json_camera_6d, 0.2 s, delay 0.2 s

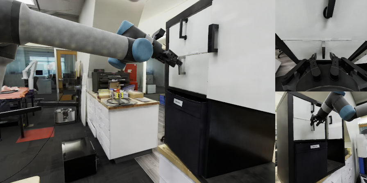R 181 -133 706, 84 46 29, 28 9 -96, 52. Camera 484, 2 -99 -14
{"arm": {"position": [0.181, -0.133, 0.706], "rotation": [0.461, -0.886, 0.055, 0.281, 0.087, -0.956], "gripper": 0.052}}

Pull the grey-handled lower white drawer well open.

{"arm": {"position": [0.193, -0.129, 0.709], "rotation": [0.459, -0.887, 0.056, 0.281, 0.085, -0.956], "gripper": 0.040}}
